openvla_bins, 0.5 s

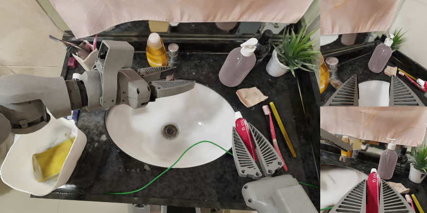R 198 60 451, -14 -78 61, 96 -25 -10, 27. L 51 -75 483, 83 -20 52, 53 56 -63, 70. Camera 550, -4 -33 -94

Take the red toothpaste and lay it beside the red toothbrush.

174 135 161 83 128 186 50 185 126 147 186 99 148 186
